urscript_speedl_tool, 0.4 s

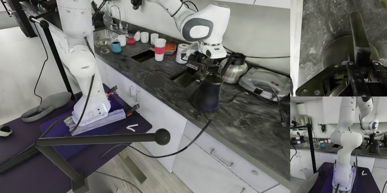R 284 430 602, 2 100 -1, 60 -1 80, 19. Camera 549, 0 67 75, 100 0 0

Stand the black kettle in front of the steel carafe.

speedl(in_tool([-0.002, 0.003, -0.002, -0.01, -0.01, 0.00]), a=5)
rq_move(255)
